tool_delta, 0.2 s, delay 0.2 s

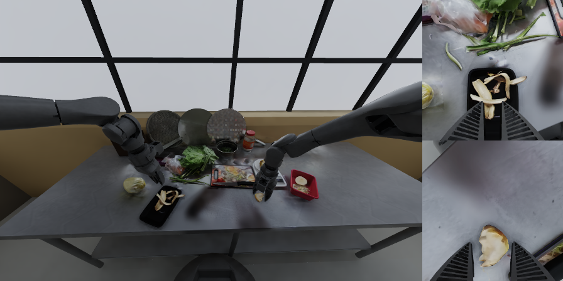R 293 658 415, 1 100 0, -77 0 64, 61. L -262 504 393, 6 99 15, 94 0 -34, 24. Base. Camera 673, 0 54 84, 100 0 0

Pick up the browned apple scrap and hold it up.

R499501500500500500494 L500500500500500500499 B500500499
